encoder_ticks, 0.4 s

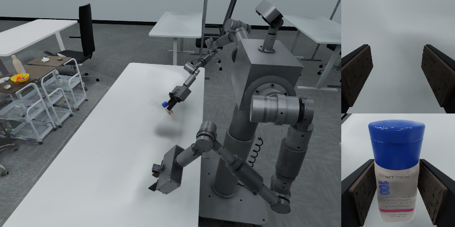R joints 115 -59 -129 -116 32 34 55, 391 -129 104, 55 65 -52, 50 -76 -42, 36. L joints 94 113 -85 -137 6 95 -11, 364 426 155, 56 -4 -83, -3 -100 2, 50. Camera 247 849 833, 10 -78 -62, -99 -13 0
3358,1381,583,731,2416,2438,2672,36,3119,3333,1079,492,2117,3125,1922,50

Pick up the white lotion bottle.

3376,1420,531,759,2396,2305,2620,0,3119,3333,1079,492,2117,3125,1922,50
